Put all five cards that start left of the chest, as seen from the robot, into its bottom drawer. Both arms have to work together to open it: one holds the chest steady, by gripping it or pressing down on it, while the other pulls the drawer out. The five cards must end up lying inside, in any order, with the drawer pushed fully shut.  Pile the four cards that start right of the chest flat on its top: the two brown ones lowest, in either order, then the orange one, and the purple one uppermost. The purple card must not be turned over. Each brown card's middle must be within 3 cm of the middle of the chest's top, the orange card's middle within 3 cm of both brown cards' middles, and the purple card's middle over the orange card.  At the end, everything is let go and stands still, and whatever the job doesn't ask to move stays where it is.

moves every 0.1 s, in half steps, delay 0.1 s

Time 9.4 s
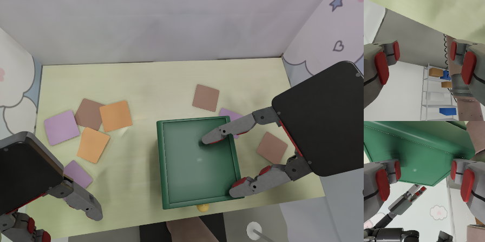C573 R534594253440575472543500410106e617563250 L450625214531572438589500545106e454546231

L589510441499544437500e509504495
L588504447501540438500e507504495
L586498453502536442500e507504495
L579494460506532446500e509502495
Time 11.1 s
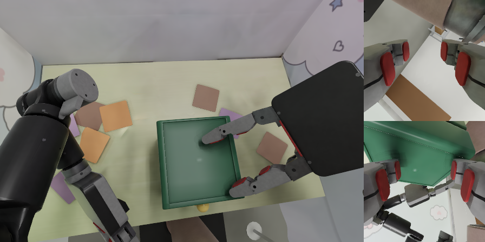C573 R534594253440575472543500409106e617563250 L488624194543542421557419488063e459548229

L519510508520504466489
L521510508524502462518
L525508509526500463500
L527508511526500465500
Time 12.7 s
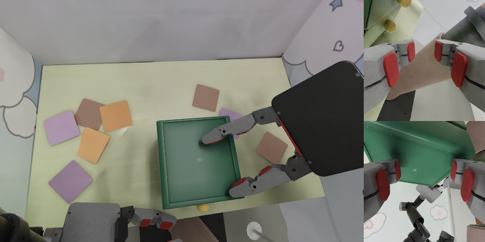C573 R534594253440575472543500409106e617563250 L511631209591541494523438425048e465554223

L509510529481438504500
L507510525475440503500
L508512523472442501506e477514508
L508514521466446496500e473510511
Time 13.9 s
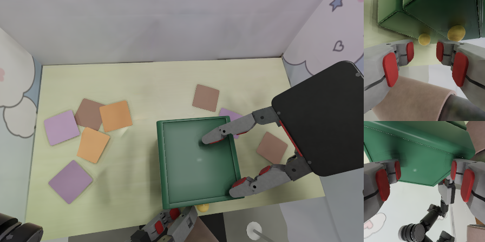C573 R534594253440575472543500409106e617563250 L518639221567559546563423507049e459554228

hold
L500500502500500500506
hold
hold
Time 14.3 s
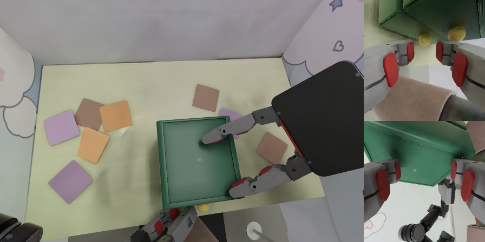C573 R534594253440575472543500409106e617563250 L518639221566559546564423507047e459554228

hold
L500500500500500500507
hold
hold
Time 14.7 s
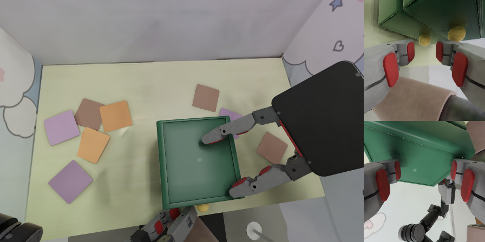C573 R534594253440575472543500409106e617563250 L518639221566559546564423507046e459553228

hold
L500500500500500500505
hold
R500502500
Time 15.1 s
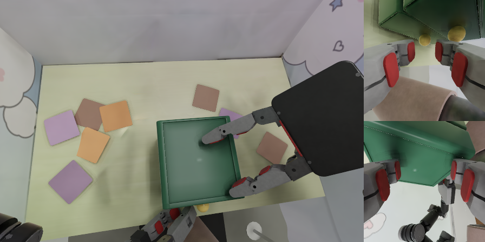C573 R534594253440575472543500409106e617563250 L518639221566559546564423507045e459553228

L500500500500500500506
hold
hold
hold
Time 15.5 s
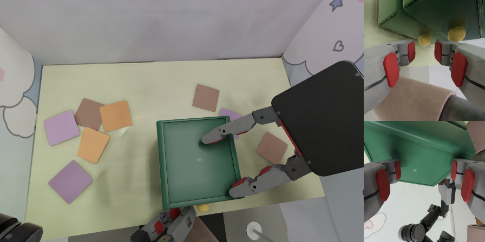C573 R534594253440575472542500409106e617563250 L518639221566559546564423507044e459553228

L500500500500500500507
hold
hold
L500500500500500500506
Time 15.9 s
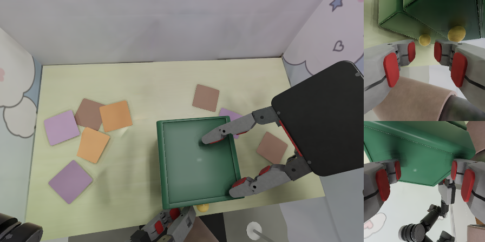C573 R534594253440575472542500409106e617563250 L518639221566559546564423507046e459553228

hold
hold
hold
L500500500500500500506
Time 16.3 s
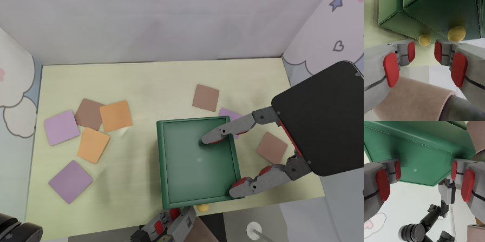C573 R534594253440575472542500409106e617563250 L518639221566559546564423507047e459553228

R502500500
hold
hold
L500500500500500500505
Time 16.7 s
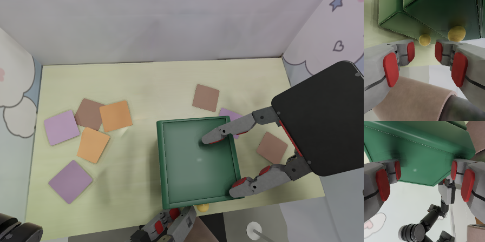C573 R534594253440575472543500409106e617563250 L518639221566559546564423507048e459553228

hold
hold
L498502500500500500506
R500502498
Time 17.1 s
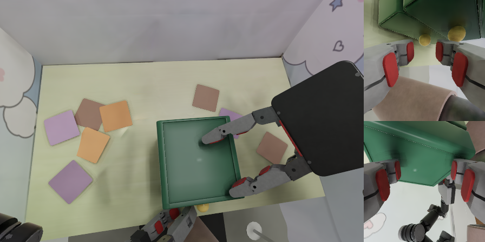C573 R534594253440575472543500409106e617563250 L518639221566559546564423507049e459553228

hold
hold
L500500500500500500507
hold
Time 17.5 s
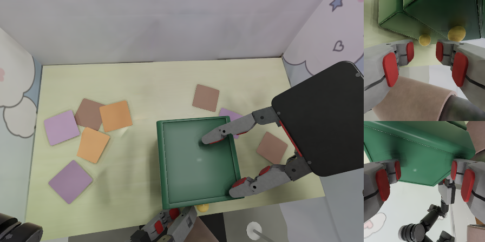C573 R534594253440575472542500409106e617563250 L518639221566559546564423507049e459553228

hold
hold
L500500500500500500505
hold
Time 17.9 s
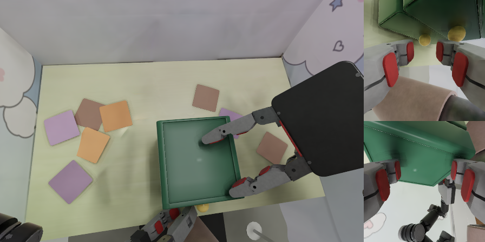C573 R534594253440575472542500409106e617563250 L518639221566559546564423507048e459553228

hold
L500500500500500500507
hold
hold
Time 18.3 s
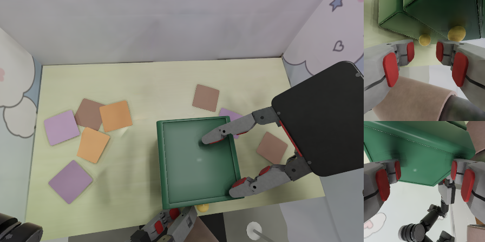C573 R534594253440575472542500409106e617563250 L518639221566559546564423507047e459553228

hold
R500500500 L500500500500500500506
hold
hold
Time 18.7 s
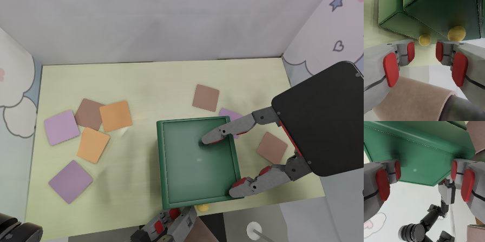C573 R534594253440575472542500409106e617563250 L518639221566559546564423507046e459553228

L500500500500500500505
hold
hold
hold
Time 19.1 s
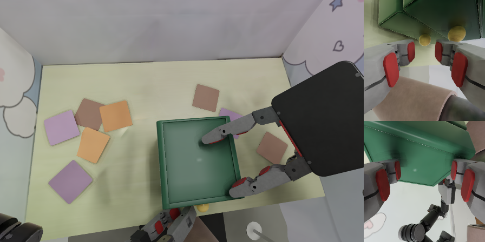C573 R534594253440575472542500409106e617563250 L518639221566559546564423507044e459553228

L500500500500500500507
hold
hold
hold
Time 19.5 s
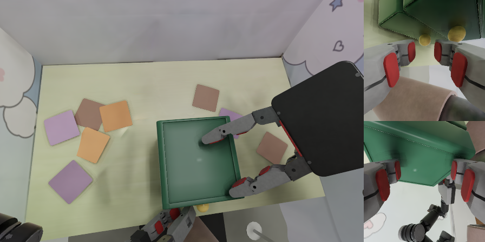C573 R534594253440575472542500409106e617563250 L518639221566559546564423507045e459553228

L502500500500500500505
hold
hold
L500500500500500500507
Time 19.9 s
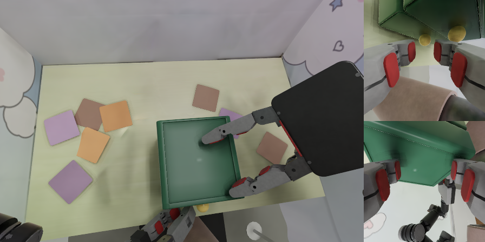C573 R534594253440575472542500409106e617563250 L518639221566559546564423507046e459553228

hold
hold
hold
L500500500500500500506
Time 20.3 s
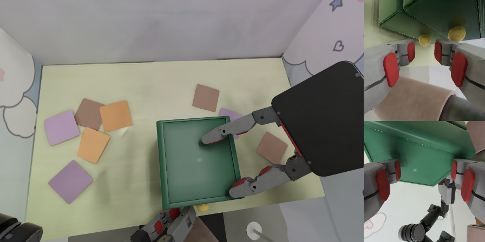C573 R534594253440575472542500409106e617563250 L518639221566559546564423507047e459553228

hold
hold
hold
L500500500500500500505
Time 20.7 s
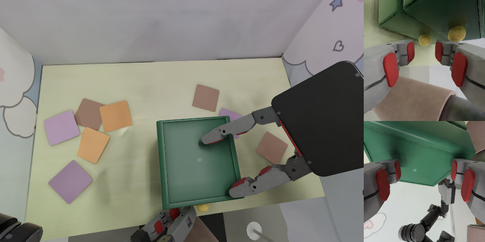C573 R534594253440575472542500409106e617563250 L518639221566559546564423507049e459553228

hold
hold
L500500500500500500507
hold
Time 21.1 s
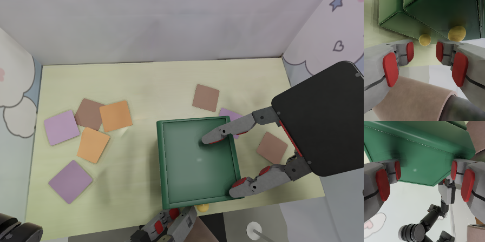C573 R534594253440575472542500409106e617563250 L518639221566559546564423507049e459553228

hold
L500498500500500500505
L500500500500500500506
hold
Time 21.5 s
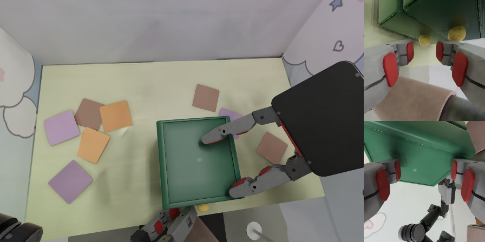C573 R534594253440575472542500409106e617563250 L518639221566559546564423507048e459553228

hold
L500500500500500500506
hold
hold
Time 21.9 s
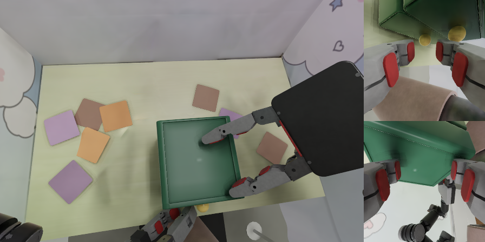C573 R534594253440575472542500409106e617563250 L518639221566559546564423507046e459553228

L504504502
L509508507500500500505
L515512510
L521514512e489502505
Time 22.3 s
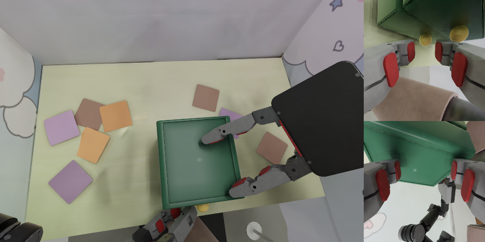C573 R534594253440575472542500409106e617563250 L519640222566559546564423507044e459553228

L522516517500500498507e485502506
L520520518500500498505
L518516516
L516512516502500500505
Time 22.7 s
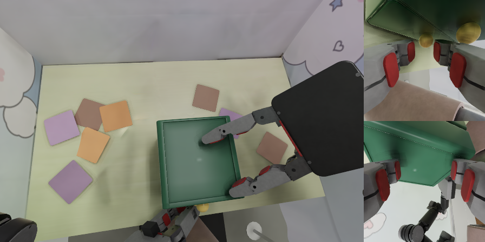C573 R534594253440575472542500409106e617563250 L524645225567559545564423506046e458552229

L513510513
L511508509e485502506
L500500500
L500500500
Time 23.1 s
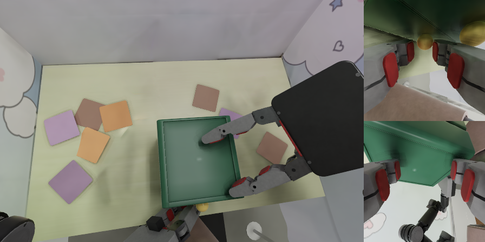C573 R534594253440575472542500409106e617563250 L526646227567559546564423506047e458552230

L494500497
L493494493
L496498498
R502502500
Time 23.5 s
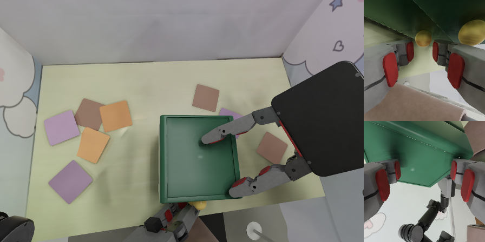C573 R534594253440575472543500410106e617563250 L525645227566559546564423506047e457552230

hold
L500502500
L498502500
L496504500
L494506499
L494504499
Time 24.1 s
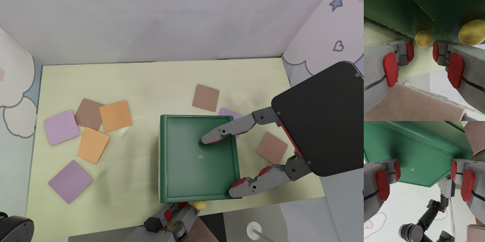C573 R534594253440575472542500409106e617563250 L525646227567558547564423505047e457553229

L494504497
L492502495e486508502
L491500493e484508502
L485496488
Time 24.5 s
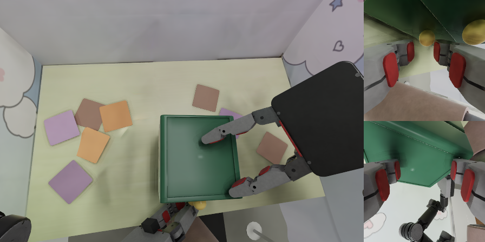C573 R534594253440575472542500409106e617563250 L523646226567558547563423505047e455554229

L484492484
L470476477498500500496
L457460471496500498500
L451444491505496494500
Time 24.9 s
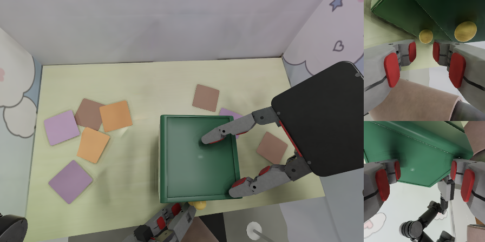C573 R534594253440575472542500409106e617563250 L518641222567558546562422506040e452557229

L448428512515494494500
L460444512513494495506
L473464509508496497508
L488484503
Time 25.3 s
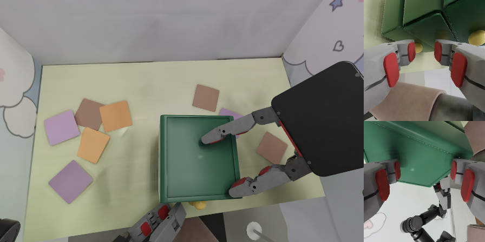C573 R534594253440575472542500409106e617563250 L509628224568550554559419502041e448562227

L496498500
L498500500500500500508
L500502498
L500502498
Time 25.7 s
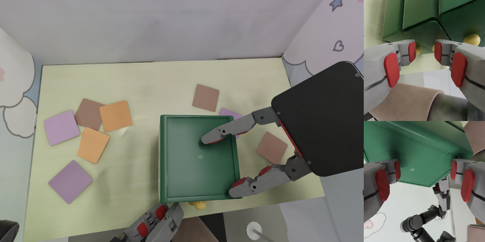C573 R534594253440575472542500409106e617563250 L508626224568550555558419501040e447563226

hold
L500500500500500500506
hold
hold
